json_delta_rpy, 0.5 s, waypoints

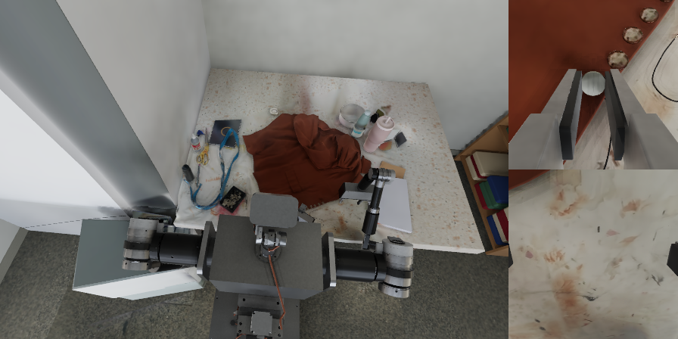R 391 -417 72, 1 -1 -100, 0 -100 1, 82. L 348 -190 26, 62 -35 -71, -49 -87 -1, 12. Camera -184 34 1302, 50 3 -86, 9 -100 2

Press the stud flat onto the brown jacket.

{"right": {"rotation": {"roll": -0.1, "pitch": 0.0, "yaw": 0.0}}, "left": {"position": {"x": 0.2, "y": -0.6, "z": -3.1}, "rotation": {"roll": -0.2, "pitch": -0.1, "yaw": -0.3}, "grip": 0.10}}
